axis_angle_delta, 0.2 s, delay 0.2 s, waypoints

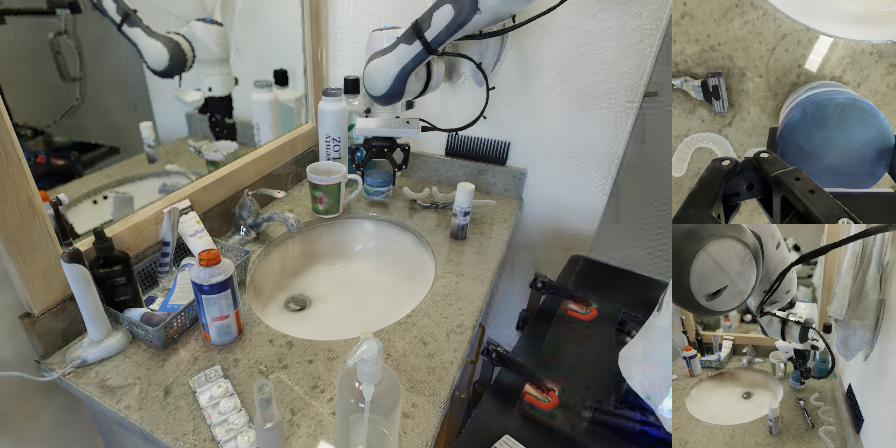R 639 -236 49, -1 4 -100, 80 59 1, 71. Camera 97 570 502, 55 -66 -51, -77 -64 -1

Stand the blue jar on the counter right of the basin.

position: 1.0 -1.0 -2.9; rotation: -0.98 -0.17 0.13 2.2; gripper: 3.7
